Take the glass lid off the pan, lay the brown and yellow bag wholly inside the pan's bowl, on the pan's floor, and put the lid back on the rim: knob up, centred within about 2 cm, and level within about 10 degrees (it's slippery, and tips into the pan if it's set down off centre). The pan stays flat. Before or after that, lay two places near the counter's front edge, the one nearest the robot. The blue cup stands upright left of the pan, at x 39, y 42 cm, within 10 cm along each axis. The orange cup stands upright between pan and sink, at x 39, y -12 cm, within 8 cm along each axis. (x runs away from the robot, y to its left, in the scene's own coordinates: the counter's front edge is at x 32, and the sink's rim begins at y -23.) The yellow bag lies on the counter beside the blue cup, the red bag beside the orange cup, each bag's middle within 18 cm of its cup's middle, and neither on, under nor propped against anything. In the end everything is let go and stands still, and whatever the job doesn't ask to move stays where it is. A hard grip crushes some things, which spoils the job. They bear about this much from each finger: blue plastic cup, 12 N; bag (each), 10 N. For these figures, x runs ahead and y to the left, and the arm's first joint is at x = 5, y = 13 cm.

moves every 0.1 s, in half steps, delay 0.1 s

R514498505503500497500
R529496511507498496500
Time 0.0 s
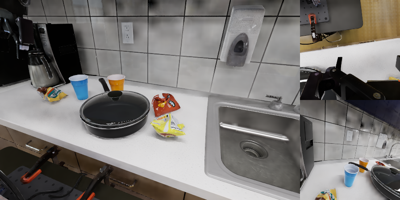C527 R403525358478596484412487545087e420425253

R563494524521494484500
R593490536535492472500
R610486539546490464500
R612484533552490461500
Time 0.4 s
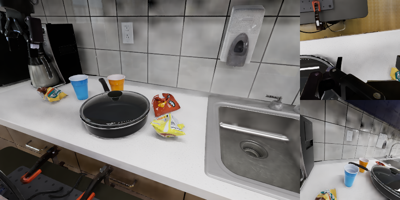C527 R411525362485599493410490542087e419425251

R614482529552490461500
R615482524552492461500
R597484518540494469500
R577488510528494477500
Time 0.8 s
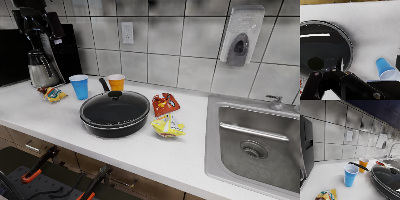C527 R426523369502599517407496537087e416429242

R550490503517496486500
R533492501508496491500
R520494500504498493500
R517494500503498494500
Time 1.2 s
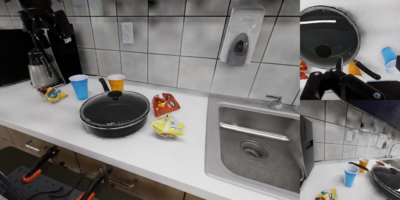C527 R432522370507597525407498536087e414432237

R516496501503498494500
R516496501503498494500
R513496498
R508496497
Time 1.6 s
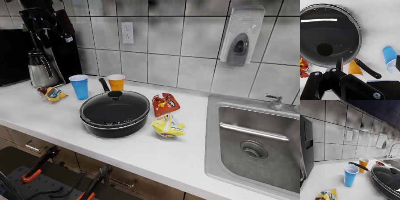C527 R433522370508596525406499535087e413432237

R504498498
hold
hold
hold
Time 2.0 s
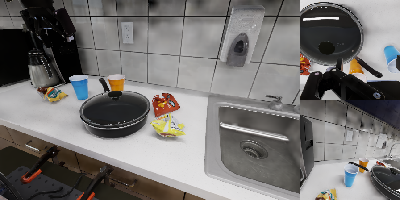C527 R434521370510596526406500535087e413433236

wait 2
R507510504
R519520507499500501500
R546548516492500503500
R567572525486500506500
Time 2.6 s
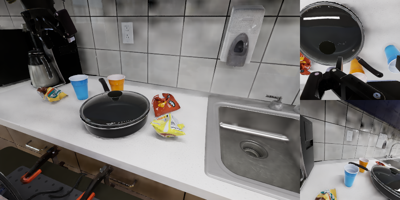C527 R435522370510596526406500535087e413432238

R594602538476500510500
R610622547469500515500
R616632556465500516500
R619634564464502518500
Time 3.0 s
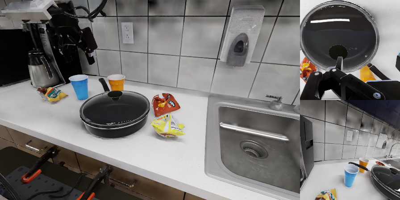C527 R448534371508598518406501534087e416426253

R607624564468502516500
R595612563473500513500
R569586552480500509500
R549562541487500505500
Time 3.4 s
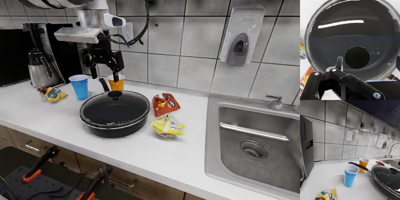C527 R463551377501600504406500535087e427421280

R527534529492500503500
R515516519
R507504513
R506500508
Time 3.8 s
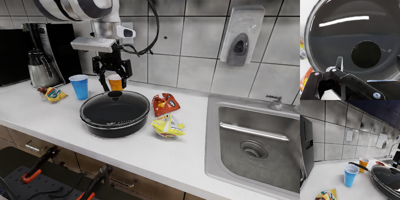C527 R468557381500600501406500535087e432422290

R506500506
R504502504
R503504503
R499504501
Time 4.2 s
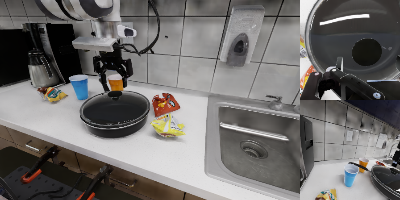C527 R468556381500600501406500535087e433422291

R497504500
R496502502
R496500502
R497498500
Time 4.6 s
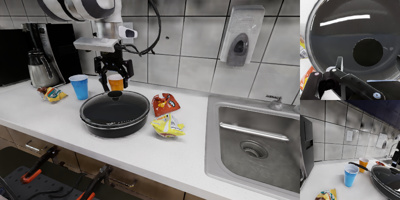C527 R469557382500600500406500535087e433422292

hold
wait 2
R497514497
R496528499
R496544499
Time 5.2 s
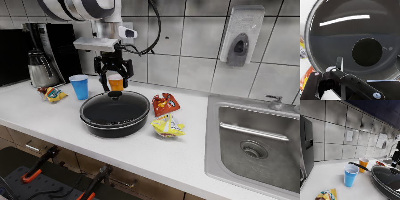C527 R468557382499600499406500535087e433423293

R497556500
R499554501
R499546501
R499534501
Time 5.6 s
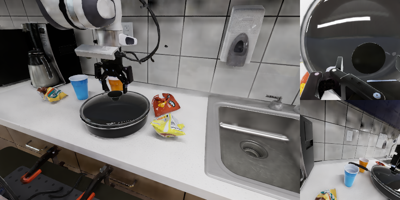C527 R468563381499600498406500534087e435424296

R500522503
R500514503
R500508503506502497500
R500506503506502497500
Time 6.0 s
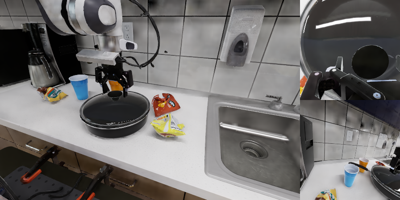C527 R468566381499600498406500534087e436424299

R500504500
R499504499504502498460
R497504497503502500460
R499502499503502500460
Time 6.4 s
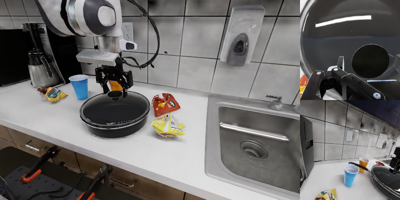C527 R468567382499600499406500534078e436424299

R499500499501502499460
R500498500500502500460
R499498499500502500460
R499498499500502500460
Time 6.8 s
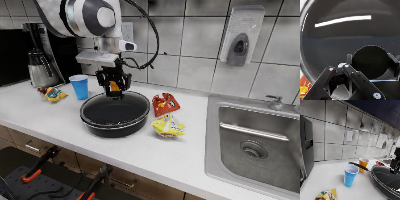C527 R468567382500600500406500534059e436424299

R499498499500502500460
hold
hold
hold
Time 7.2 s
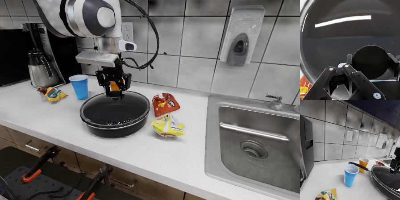C527 R468567382500600500406500535059e436424299

hold
R500496500
R500494500
R500484500
R500476500
R500454500
R500432500
R500422500
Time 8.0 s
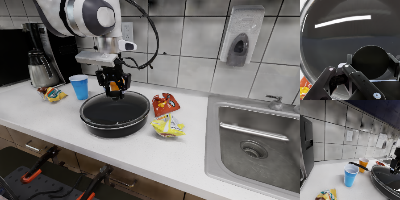C527 R468566381500600500407500535059e436424298

R500418503
R502434504
R500450506
R502466507
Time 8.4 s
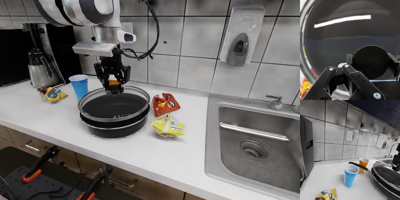C527 R468559381500600500407500536059e434423293

R500474506
R499478507
R500478508
R500478508
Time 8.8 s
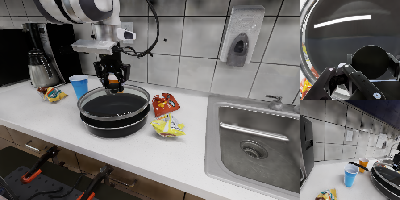C527 R468558380500600499407500536059e433422292

R500480508
R500486508
R500494506
R499502504
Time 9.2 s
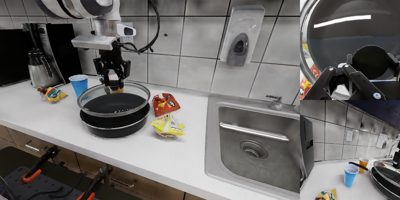C527 R468555381500600500407500536059e432422290

R499506501
R499506501
R499506501
R499506501
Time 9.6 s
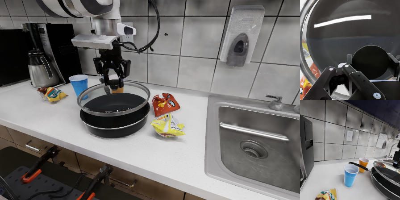C527 R468555381500600500406500535059e432422290

R500506500
R500506500
R501504501
hold
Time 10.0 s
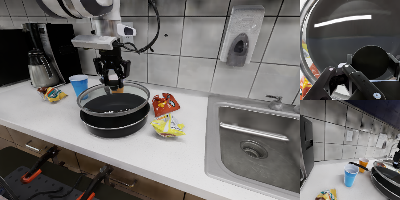C527 R468556381500600500406500535059e432422290

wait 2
R502498504
R497484500
R493468499
R457452475
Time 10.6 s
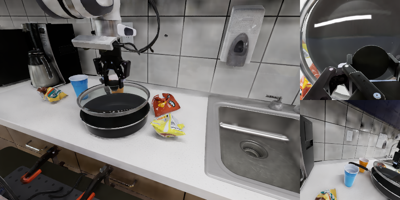C527 R468555382500600500406500535059e432422290

R421438449
R381444422
R355456400
R339476396
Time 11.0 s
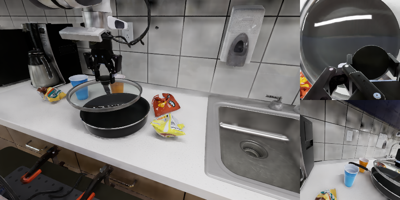C527 R457550379498600499406498533059e428421283

R335492400501506496490
R336506426501506496490
R336514451501506496490
R344522486501508496490
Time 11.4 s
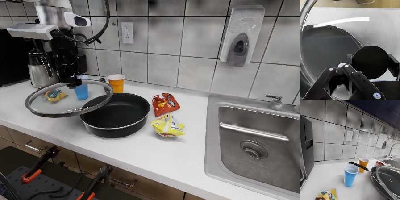C527 R431549368498600499405498532059e421421269

R348532515503508497490
R361558535503508497490
R367584547500508500490
R395616546499508501490
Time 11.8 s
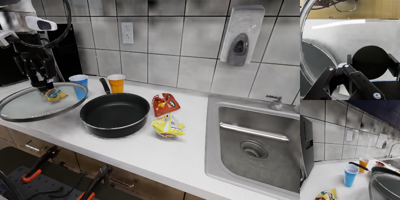C527 R408553369500600501405500532059e418422271

R419638541496506502490
R453634532496506502490
R474620522496506502490
R489590517497506503490
